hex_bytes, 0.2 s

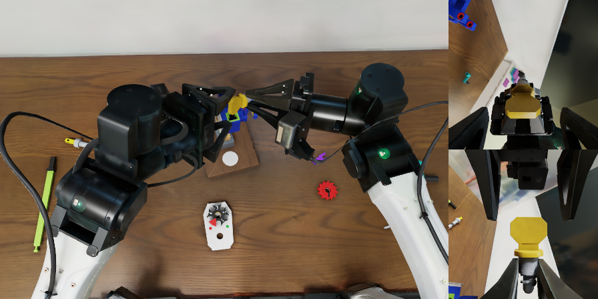R 47 492 287, -97 5 22, 6 -88 47, 16. L 4 474 260, 67 37 64, 6 -89 45, 59. Camera 932, 0 93 38, 100 0 0

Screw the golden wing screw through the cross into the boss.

800800800800800800FFF8057FD840800800800553
